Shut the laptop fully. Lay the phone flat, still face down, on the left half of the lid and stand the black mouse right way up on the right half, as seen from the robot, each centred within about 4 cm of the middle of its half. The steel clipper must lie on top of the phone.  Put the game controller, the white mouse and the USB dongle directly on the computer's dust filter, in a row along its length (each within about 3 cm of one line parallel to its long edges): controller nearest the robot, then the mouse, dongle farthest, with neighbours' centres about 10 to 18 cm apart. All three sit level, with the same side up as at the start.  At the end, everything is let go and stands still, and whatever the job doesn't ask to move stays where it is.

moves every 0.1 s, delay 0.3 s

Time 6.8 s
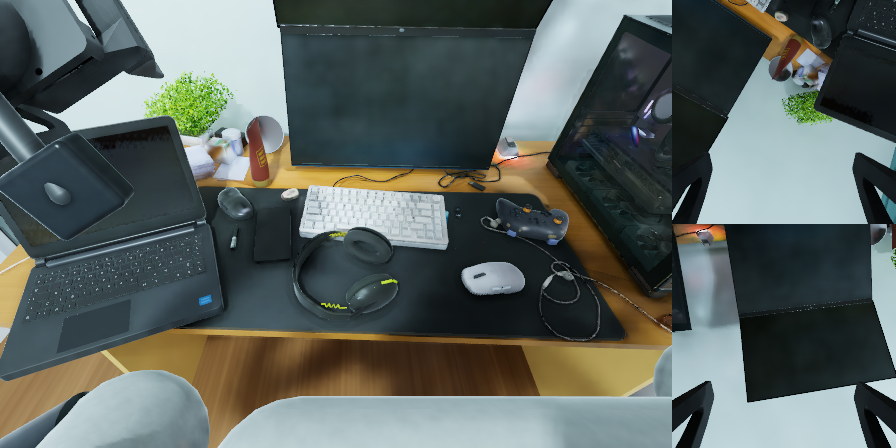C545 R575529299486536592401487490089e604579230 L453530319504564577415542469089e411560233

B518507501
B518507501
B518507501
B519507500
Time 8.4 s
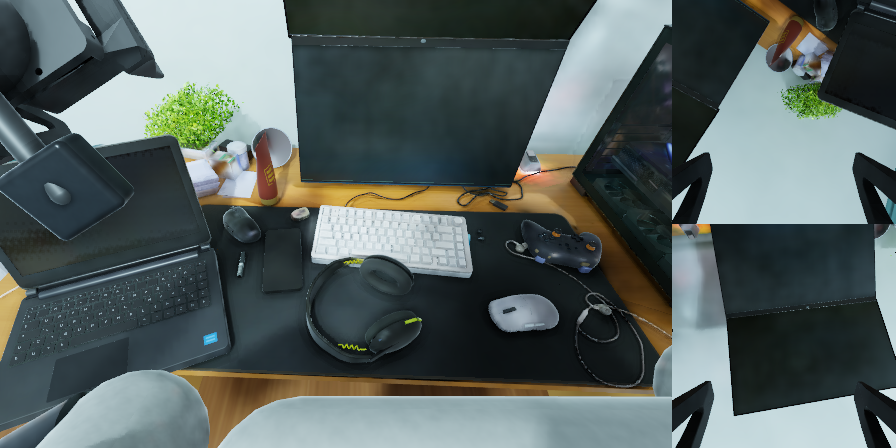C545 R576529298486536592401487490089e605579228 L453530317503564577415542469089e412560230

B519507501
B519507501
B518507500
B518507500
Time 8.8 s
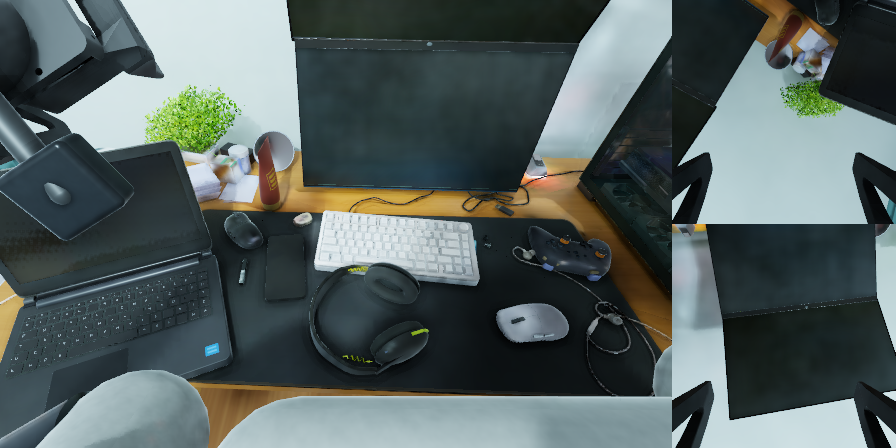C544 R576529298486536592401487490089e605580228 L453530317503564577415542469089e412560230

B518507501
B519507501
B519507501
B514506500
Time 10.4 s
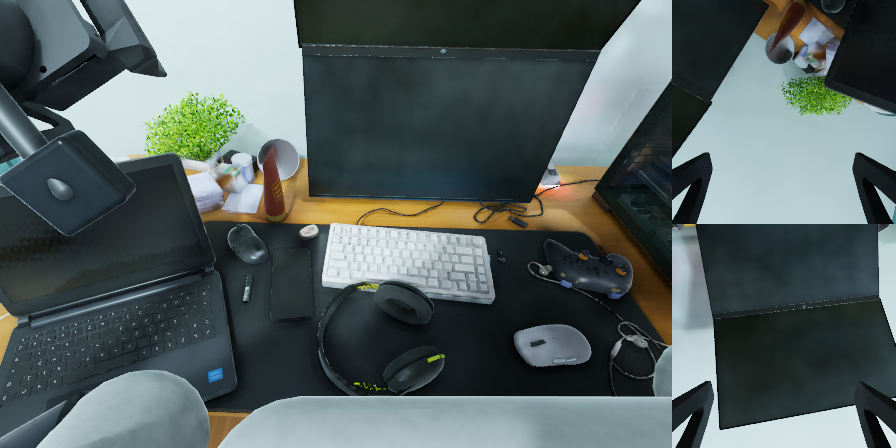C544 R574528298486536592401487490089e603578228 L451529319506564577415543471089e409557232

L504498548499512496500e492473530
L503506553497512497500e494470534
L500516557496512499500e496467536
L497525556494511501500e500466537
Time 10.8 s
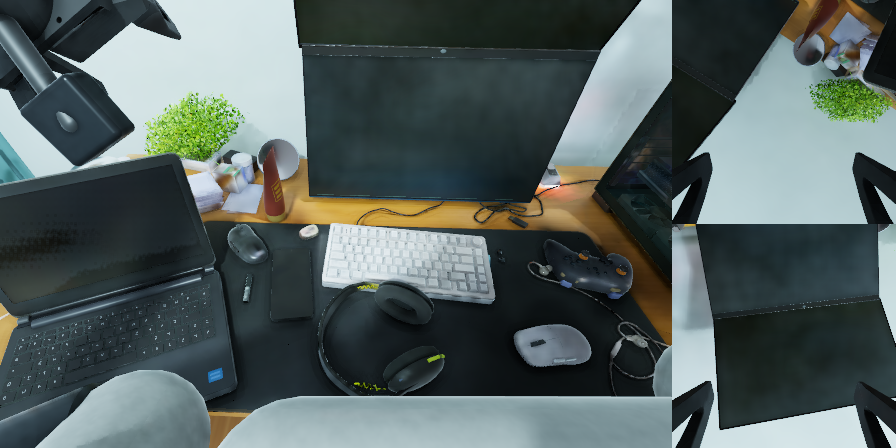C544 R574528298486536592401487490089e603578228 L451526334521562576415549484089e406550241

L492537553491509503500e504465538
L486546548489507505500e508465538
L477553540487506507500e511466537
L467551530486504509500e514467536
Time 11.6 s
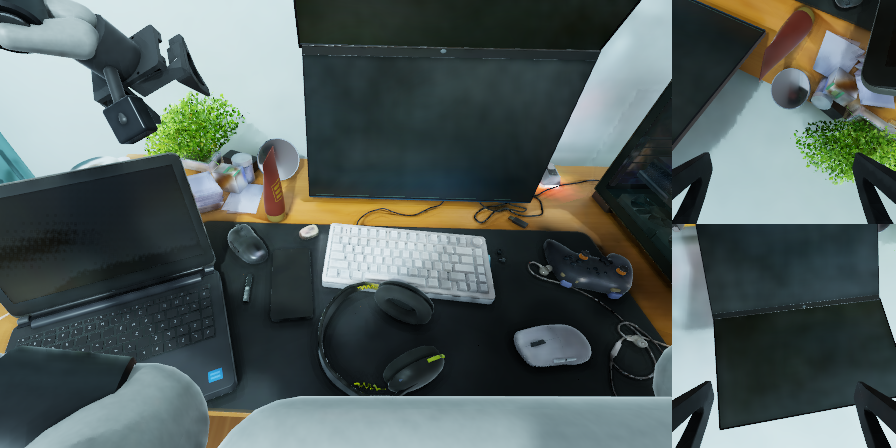C544 R574528298486536592401487490089e603578228 L437558371530581550409541489089e409525269

L445505489487495513500e522477523
L449496486488494512500e520481519
L458488486491495511500e518484515
L466485487493495510500e515487511
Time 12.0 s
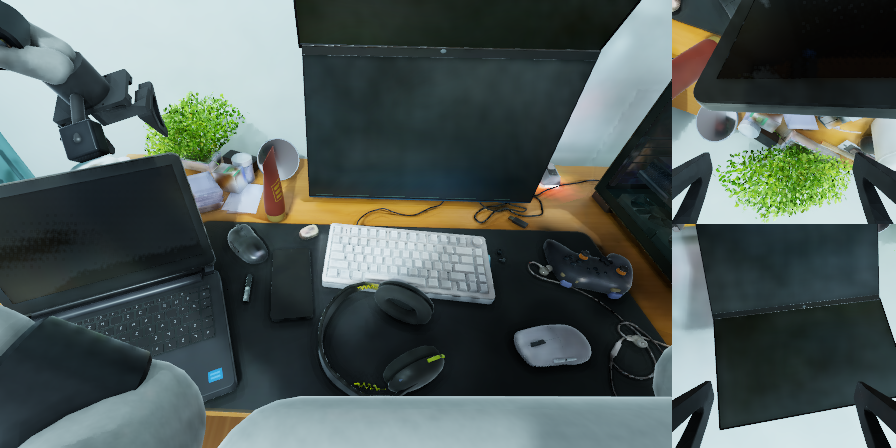C544 R574528298486536592401487490089e603578228 L414571370513594531405521478089e417515279

L476486489495496507500e511490507
L486489495497497504500e507494505
L495494498e503497502
L499498500
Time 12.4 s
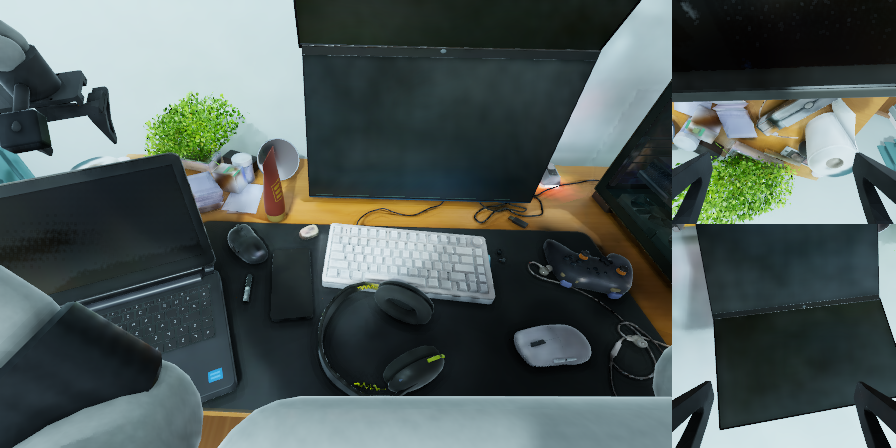C544 R574528298486536592401487490089e603578228 L397568364498598519405504469089e423510285

hold
L500502498
L500502498
hold
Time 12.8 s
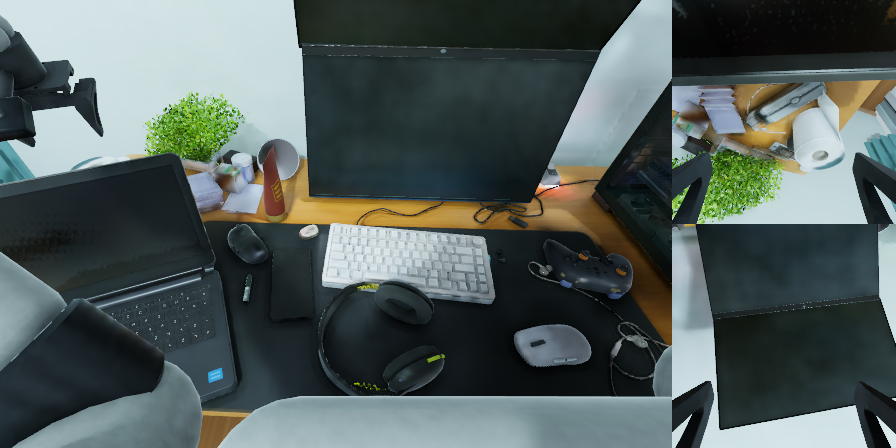C544 R574528298486536592401487490089e603578228 L395565363495598518405501467089e425509287

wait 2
L499516497498499499500
L498530495496498499500
L498529496496498499500
L502523485496498499500
L507517477497498499500
L507509480
L500500500 B500500500
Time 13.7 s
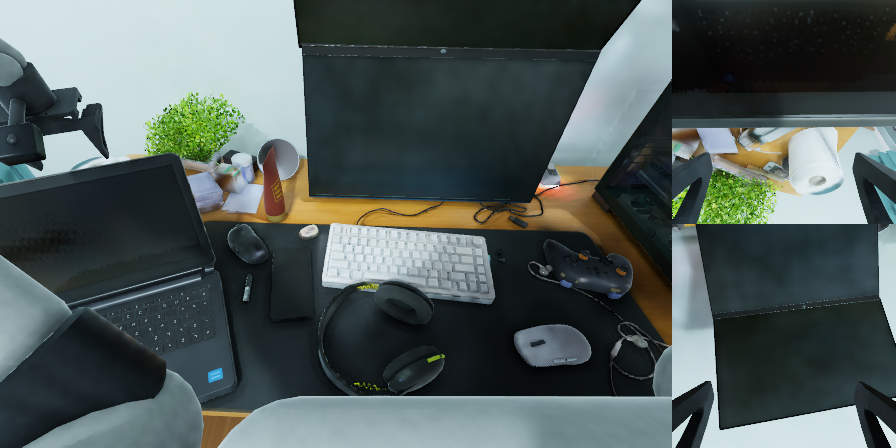C544 R574528298486536592401487490089e603578228 L394574360496599512406500465089e424511287

L500500500500500500500
L498507503
L502506496
L498498501
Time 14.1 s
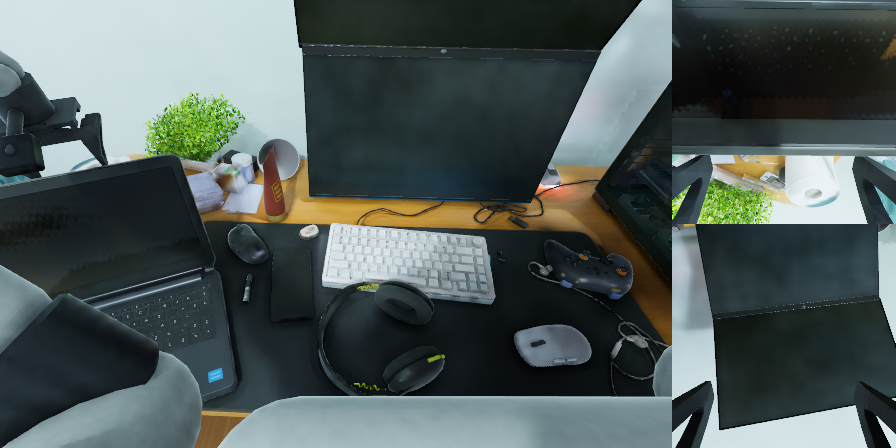C544 R574528298486536592401487490089e603578229 L395575357496599511407500464089e422508283

L498498501
L498498501
L503498488
L508497475
L514497466499500498500
L515498465
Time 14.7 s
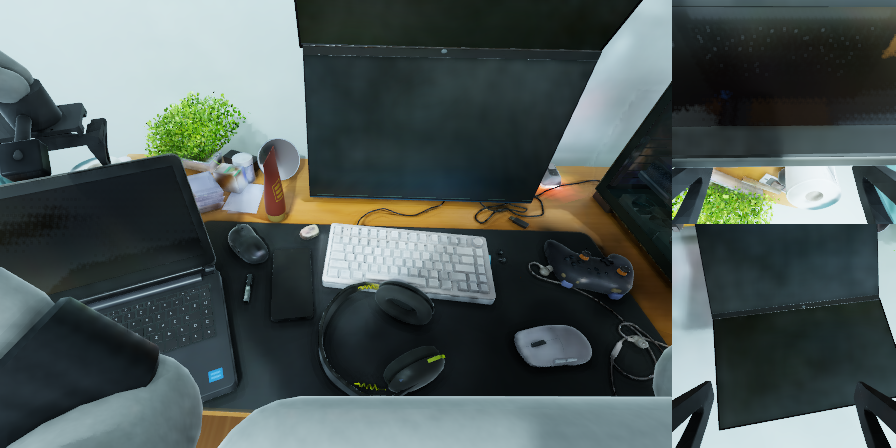C544 R574528298486536592401487490089e603578228 L395577357495599511407499464089e421508282

L510500477
L511504477
L512507470
L512507472
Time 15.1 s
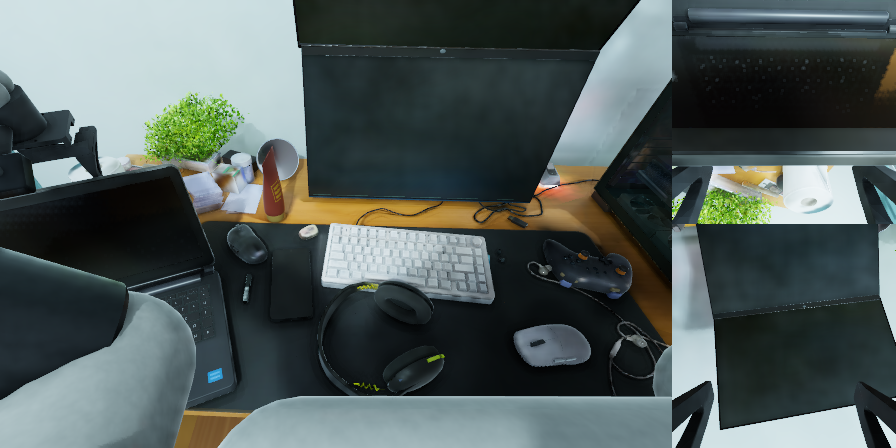C544 R576530298486536592401487490089e605580228 L402576346495599512407500463089e420502269

L512509475
L513510472
L516513466
L516516468
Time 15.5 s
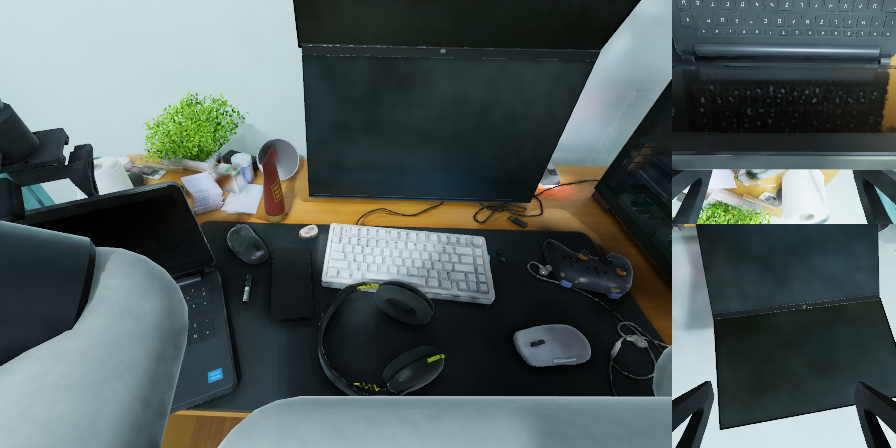C544 R576530298486536592401487490089e605580228 L405578336495599512407500463089e420497259

L515514471
L514515471
L513518473
L513522474
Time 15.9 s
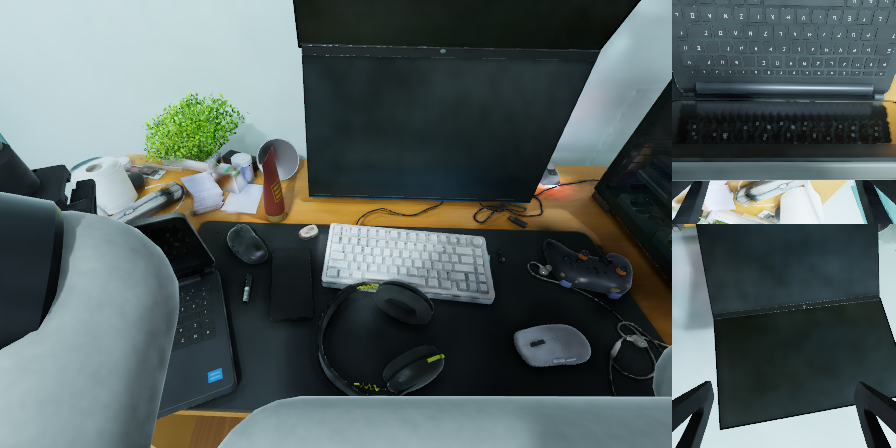C544 R576530298486536592401487490089e605580228 L410584323495599510407499463089e422492251

L512524474
L512526476
L510528479
L509529481
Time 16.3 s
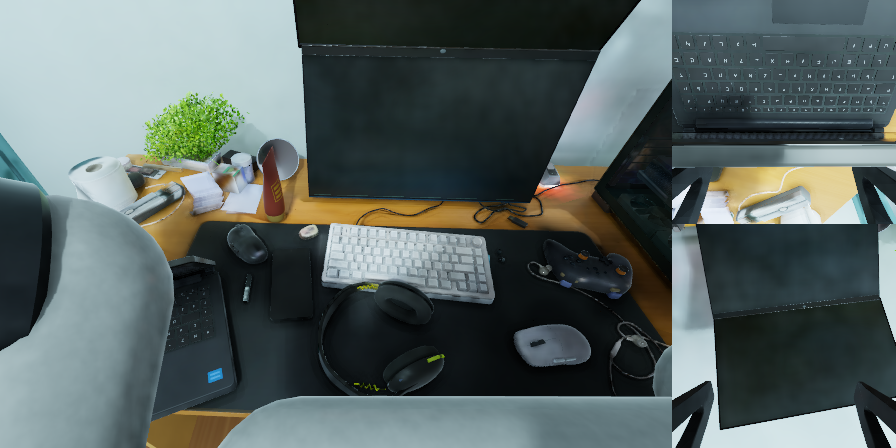C544 R576530298486536592401487490089e605580228 L414592312495599511407499463089e425488246

L508533482
L507534485e487517501
L507535486e485520500
L507536491
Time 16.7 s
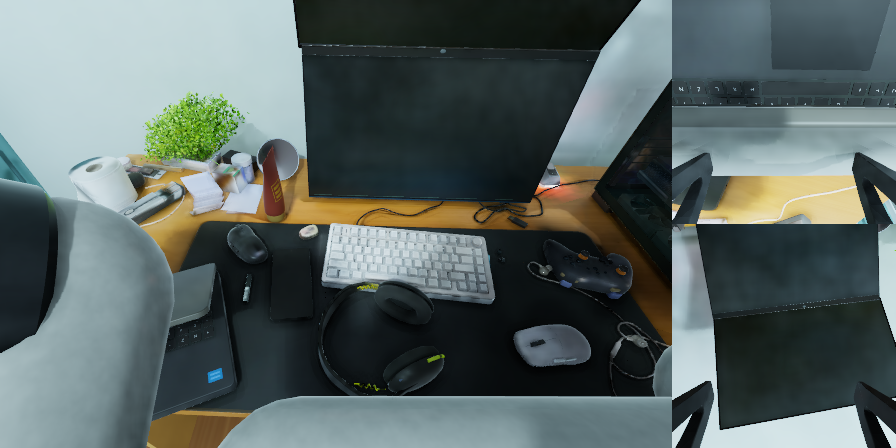C544 R576530298486536592401487490089e605580228 L417603304495599511407499463089e425489245

L502535497
L500528496
L500523495
L498520497
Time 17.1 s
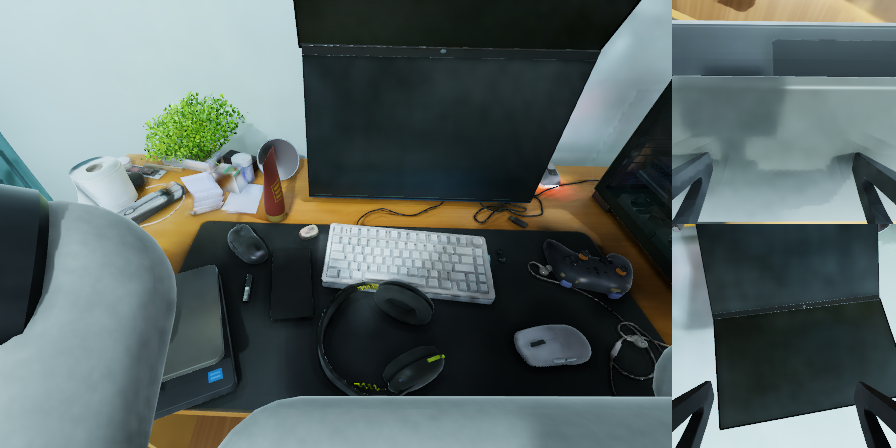C544 R574528298486536592401487490089e603578228 L417615298496599511407500463089e418494246

L497514497e493513498
L497506498e496507496
L497503500
L497503499
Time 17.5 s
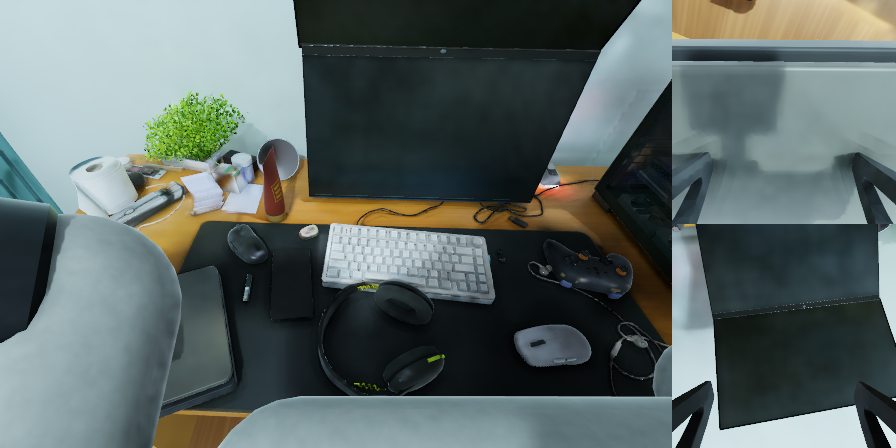C544 R574528298486536592401487490089e603578228 L418623297497599511407501463089e414499249

L497503499
L501490505500500500500
L505477512500502499500
L514466529501505498500
L520462543503508497500
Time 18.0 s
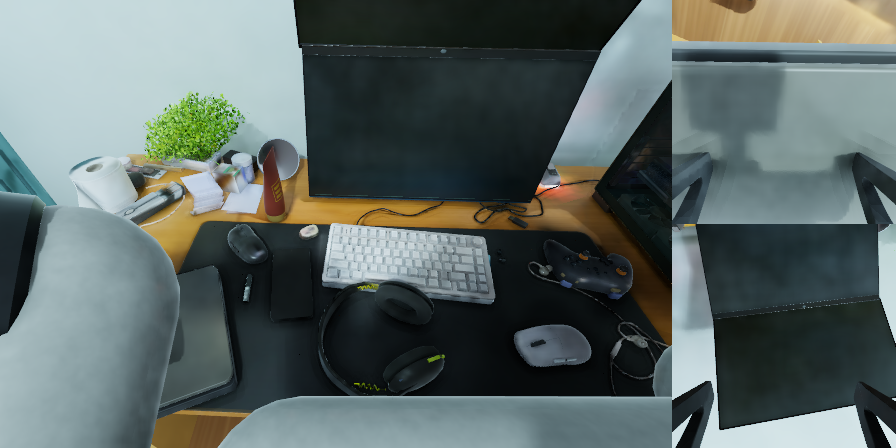C544 R574528298486536592401487490089e603578228 L418623297497599511407501463089e414500248

L526464545503509495500
L526467542501509494500
L512480526501505497500e492513503
L503494510
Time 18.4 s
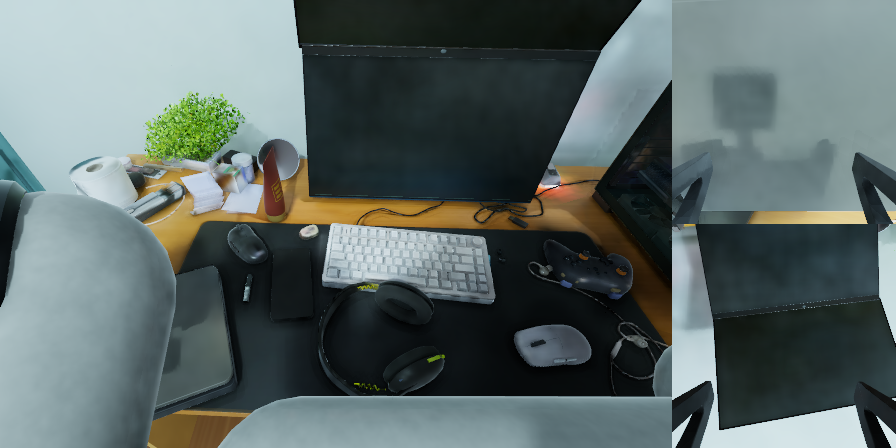C544 R574528298486536592401487490089e603578228 L424611308502599512405505471089e414499247

hold
L498500502
L497500501
L497500501
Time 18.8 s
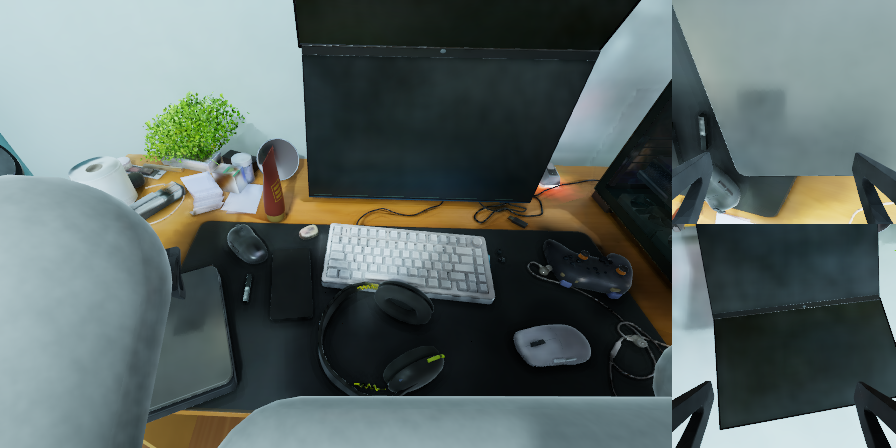C544 R576530298486536592401487490089e605580228 L433606317507599512403510477089e414504248

hold
hold
hold
hold
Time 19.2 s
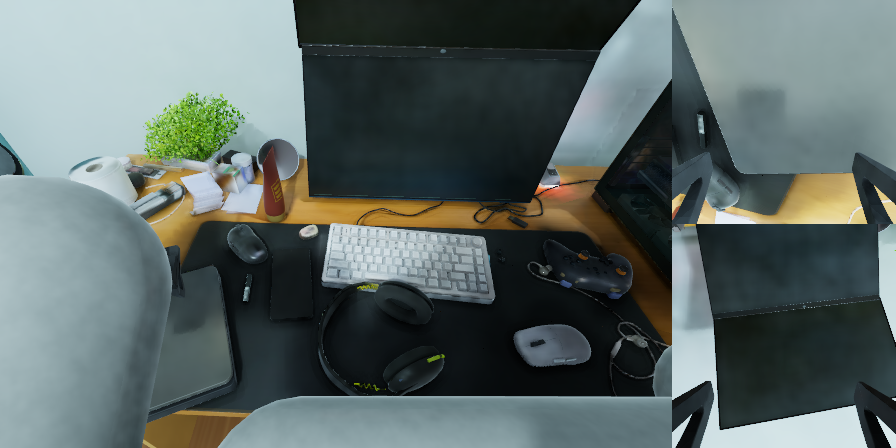C544 R574528298486536592401487490089e603578228 L429604317507599513403510476089e411503248

L501501502e499502500
L504502508502498499500e497507501
L509505517504497497500e494515504
L516507526505496496500e492522508
L523509533506497495500e492528514
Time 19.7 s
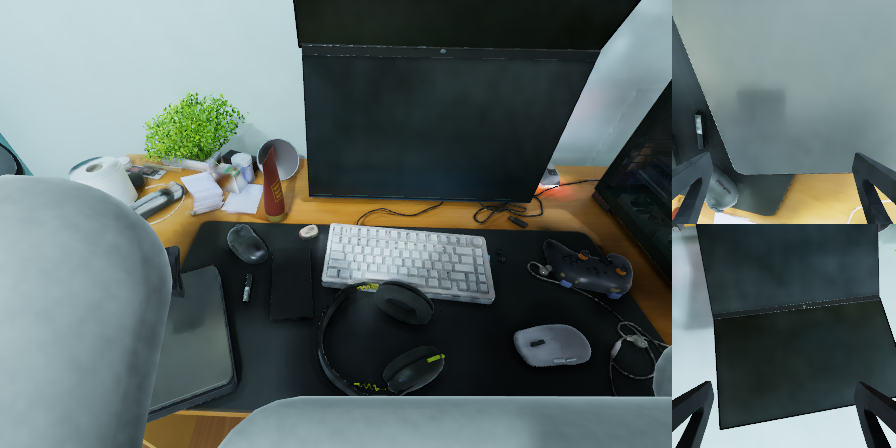C544 R574528298486536592401487490089e603578228 L429605318506599513403509476089e411504248

L532511536505498495500e494531520
L539512538504500496500e497531527
L546512538503502497500e503529534
L552512535502504499500e509525539
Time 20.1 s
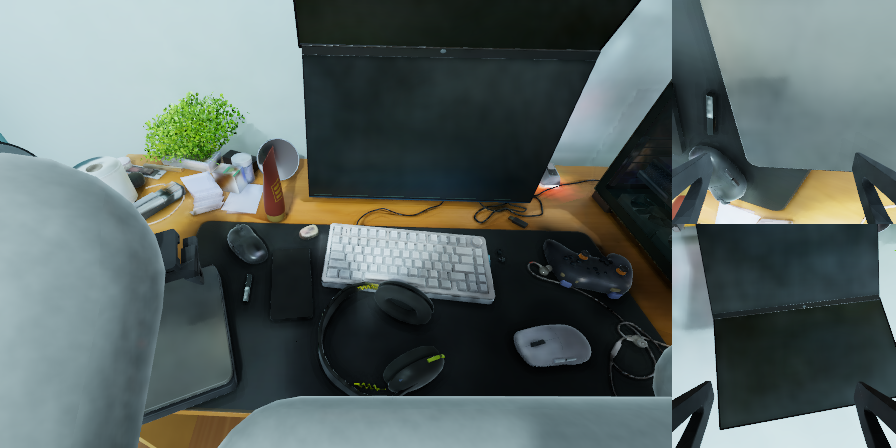C544 R574528298486536592401487490089e603578228 L435609327510598518405514472089e409512252

L554508535503506502500e514519542
L553507531502507504500e519514542
L549506525501508506500e522508540
L543503521502508507500e523503536
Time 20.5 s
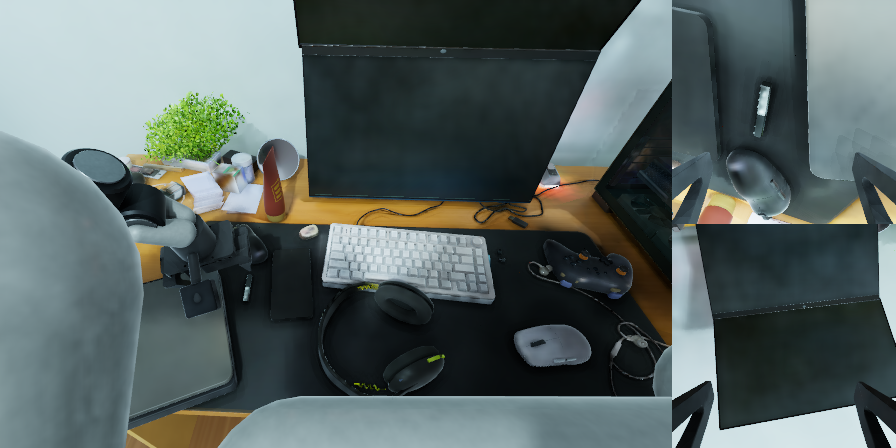C544 R574528298486536592401487490089e603578228 L451616339511598519404516475089e410523265

L536501516502507507500e522500529
L525500512502505506500e518498521
L515500508501502503500e511498512
L507499503e505499505
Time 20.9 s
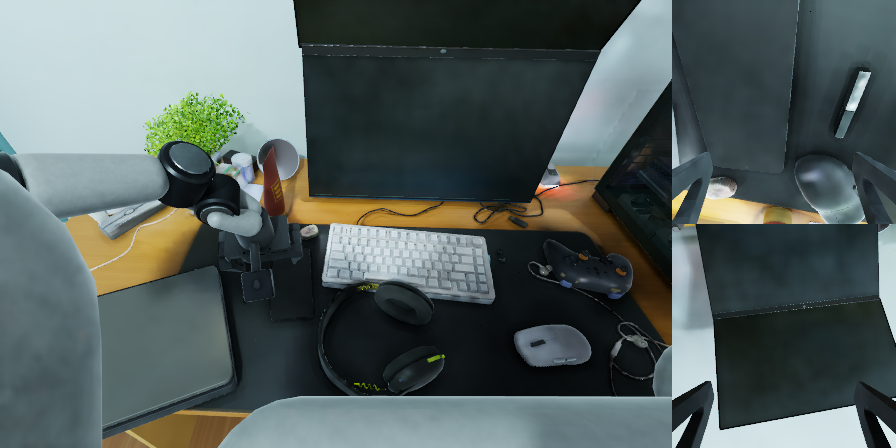C544 R574528298486536592401487490089e603578228 L468620347504598519401507485089e417527279

hold
hold
hold
hold
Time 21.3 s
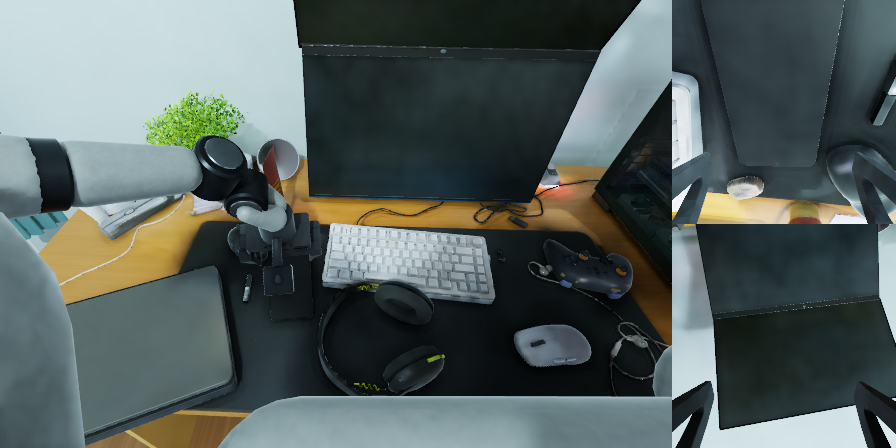C544 R574528298486536592401487490089e603578228 L473620350500598520401503489089e422527285

L502508503500500501500
L505516505499500502500
L506521503
L506523500
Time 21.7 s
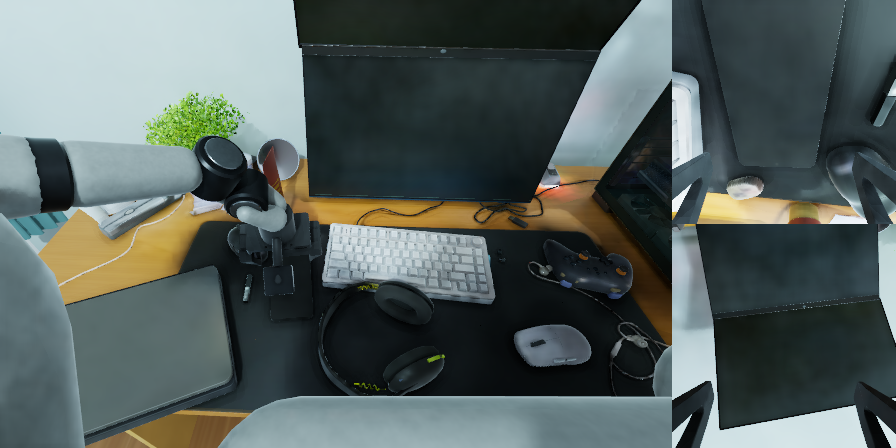C544 R574528298486536592401487490089e603578228 L473620350500598520401502489089e422527285

L502522500
L502522500
L504514498500501499460
L504507498500501499460
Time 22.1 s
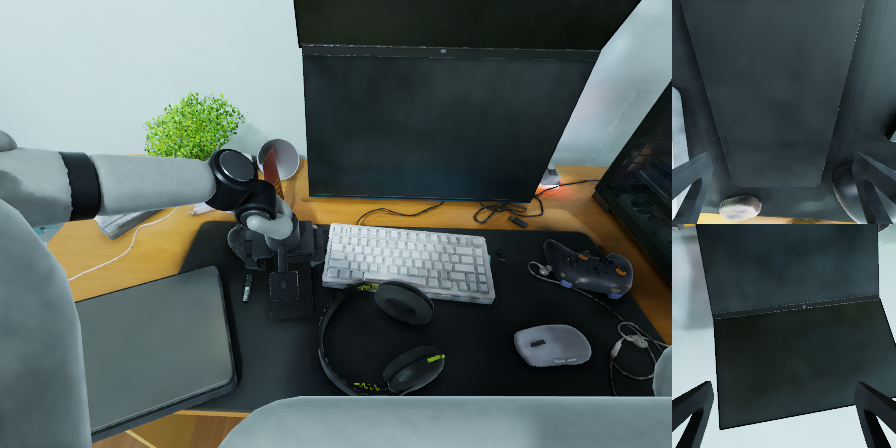C544 R574528298486536592401487490089e603578228 L474627352497598519401499488089e424531288

L502502499500501499460
L502501500500500499460
L502501500500500500460
L502501500500500500460
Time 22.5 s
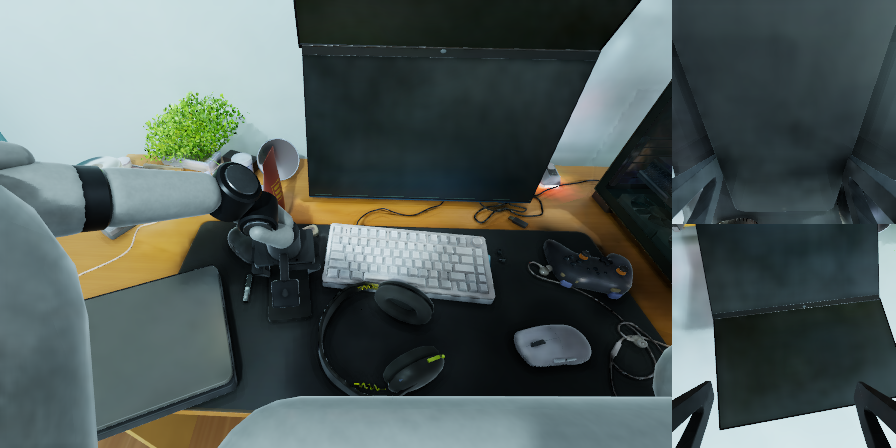C544 R574528298486536592401487490089e603578228 L474631352497598519401500488073e425534289

L502487500
L501473499
L492461496501502499490
L482456496502503498490
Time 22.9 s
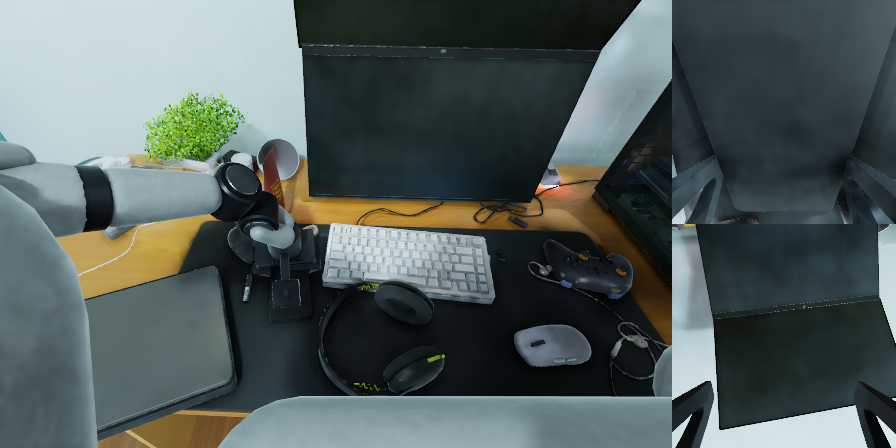C544 R574528298486536592401487490089e603578228 L474631352498598519401500488073e424533288

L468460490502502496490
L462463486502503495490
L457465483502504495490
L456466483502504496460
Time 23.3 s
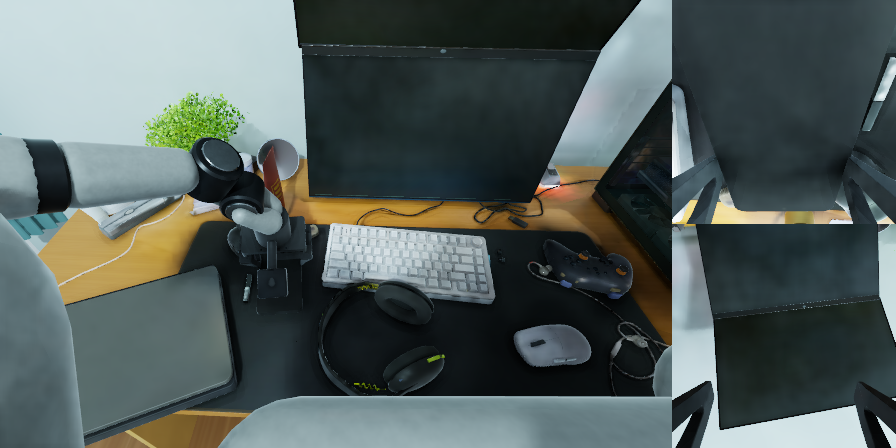C544 R574528298486536592401487490089e603578228 L470619348500598519400502491073e421525283

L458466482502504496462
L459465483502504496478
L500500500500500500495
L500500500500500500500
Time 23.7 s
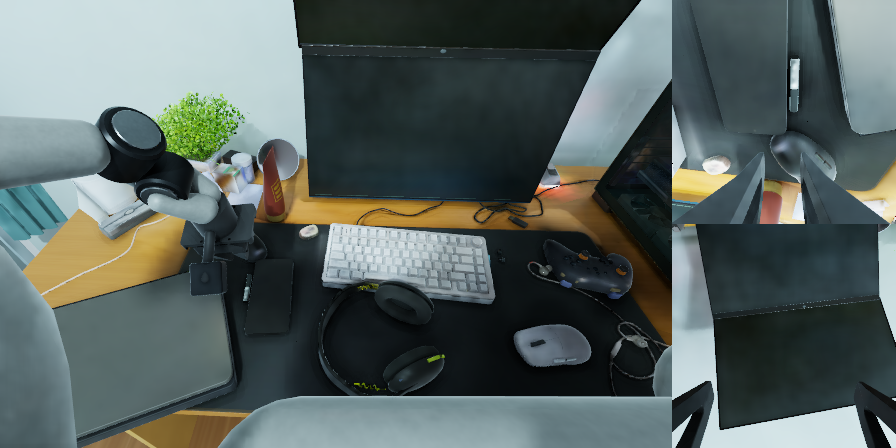C544 R574528298486536592401487490089e603578229 L454606341509598520401510497014e415515269

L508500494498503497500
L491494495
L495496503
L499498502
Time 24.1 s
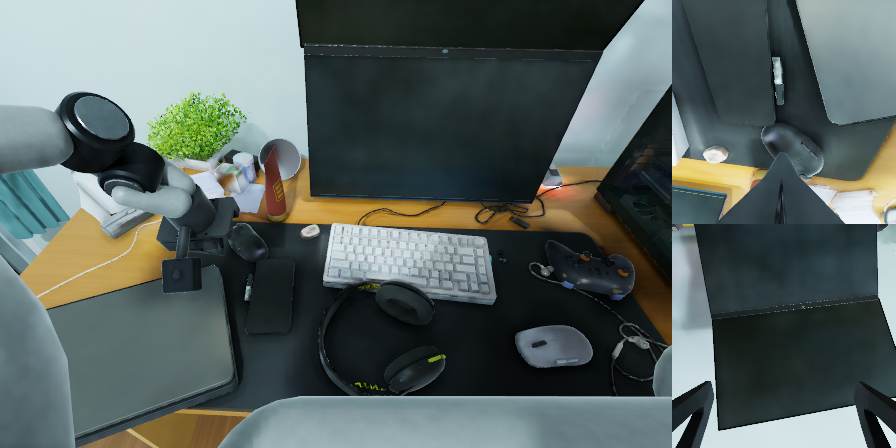C544 R574528298486536592401487490089e603578228 L451603339513597520401513500000e414512265

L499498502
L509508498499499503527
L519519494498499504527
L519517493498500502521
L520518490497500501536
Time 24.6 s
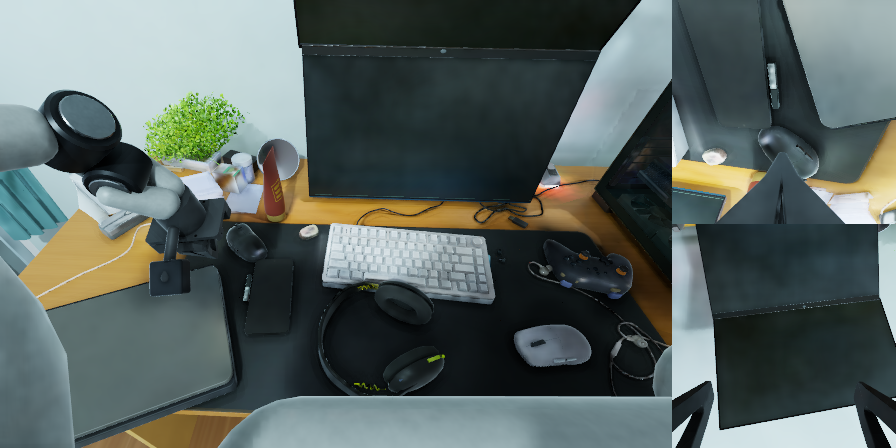C544 R574528298486536592401487490089e603578228 L448602338512597520401512498003e414512263

L518519492497498503533
L523521489495499502520
L517513492497500500500
L512510494498500501533
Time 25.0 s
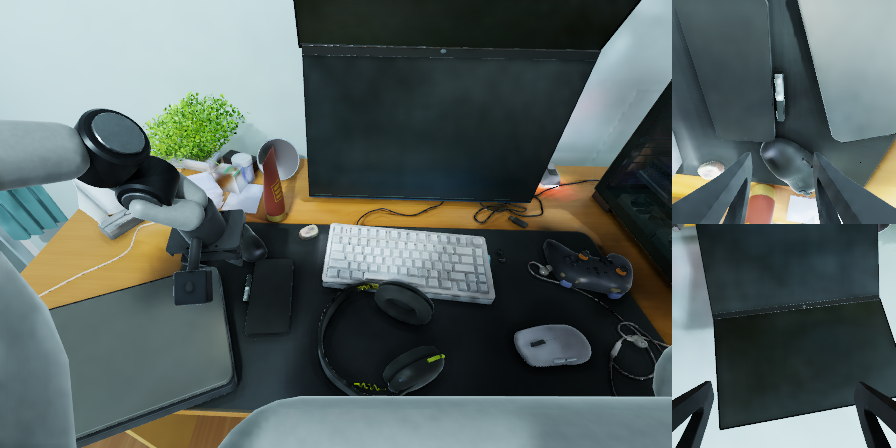C544 R574528298486536592401487490089e603578228 L453608337506598519400507496047e414514266

L510511494498499502533
L513512492497500501520
L512510493
L509508495498500500500
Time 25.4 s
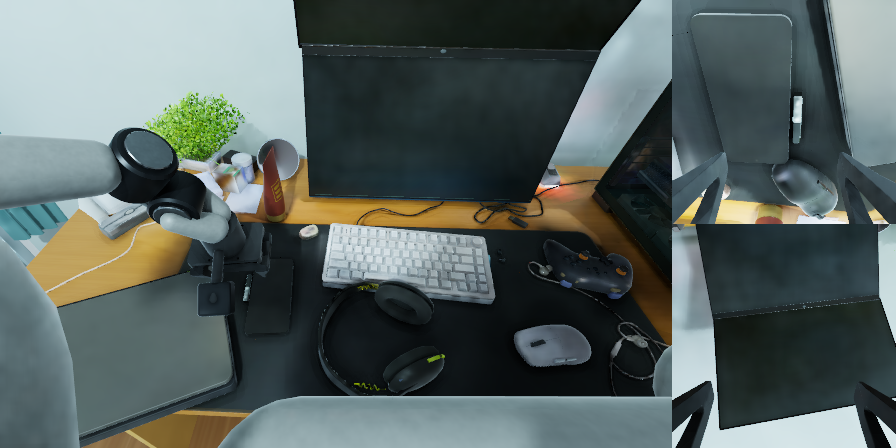C544 R574528298486536592401487490089e603578228 L458613336503599516400504495078e415516270

L508508494
L508508494498499501500
L508507494
L509506494
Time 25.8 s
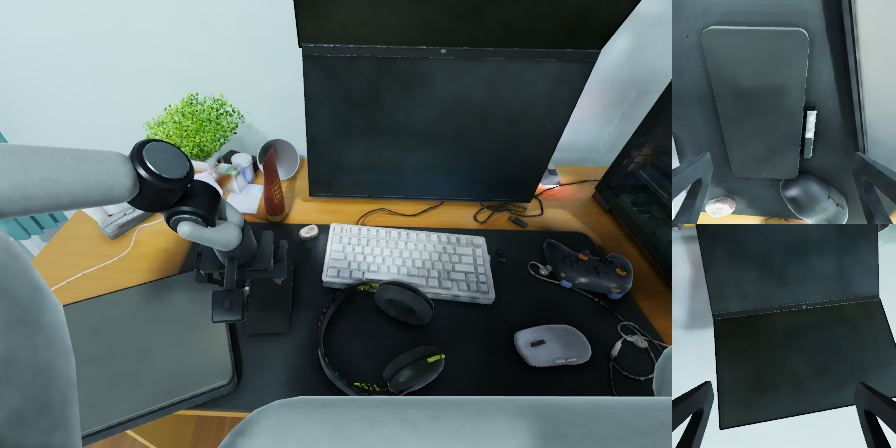C544 R574528298486536592401487490089e603578228 L462616334503599514400503494089e416518272

L506505495
L503503496
L502502496
L502502497
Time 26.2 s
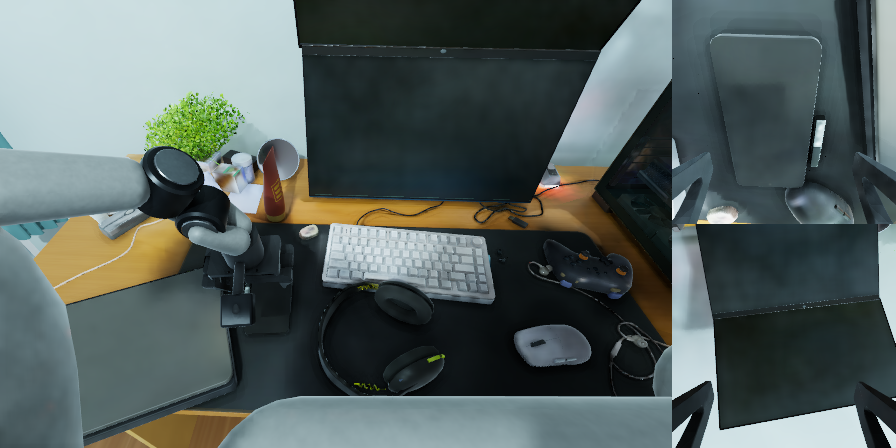C544 R574528298486536592401487490089e603578228 L464618334502599513400502493089e416520273

L502502497
L502502497
L502501497
L502501498
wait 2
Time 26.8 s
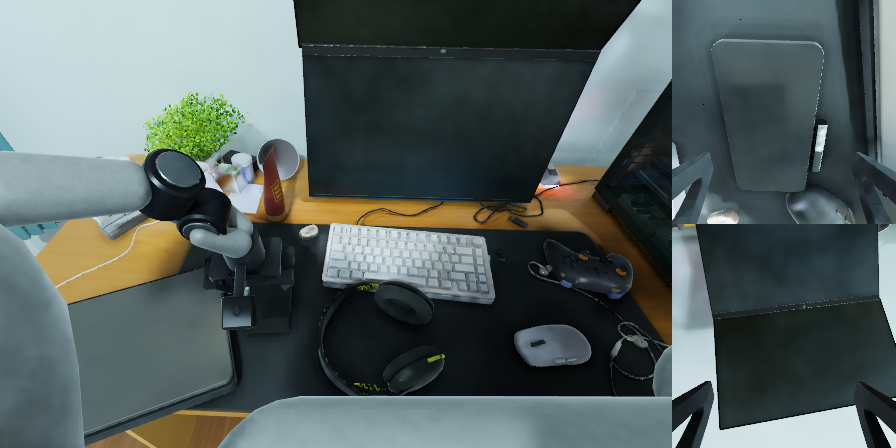C544 R574528298486536592401487490089e603578228 L464619333501599513400502494089e416520274

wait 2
L505508496498501501500
L509517492497502502500
L509523492497501502500
L503523496
L498522502
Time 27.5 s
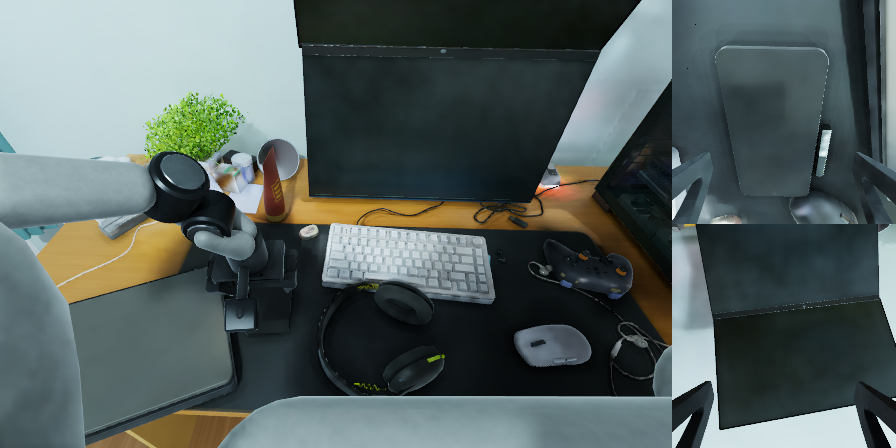C544 R574528298486536592401487490089e603578228 L466620332501599511400502495089e416521275

L497523502
L498515501500500500460
L499506501500500499460
L498501502500500500460
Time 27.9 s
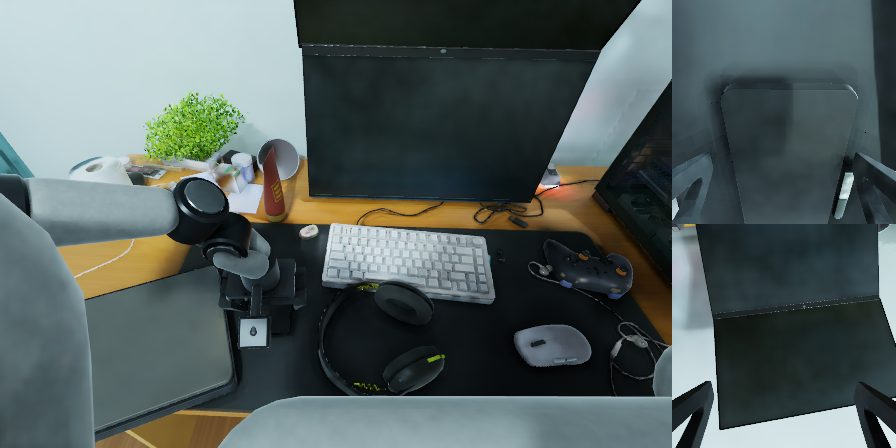C544 R574528298486536592401487490089e603578228 L468629330499600509400499495089e417526278

L497500503500500500460
L497500503500500500460
L497500503501500500460
L497487503
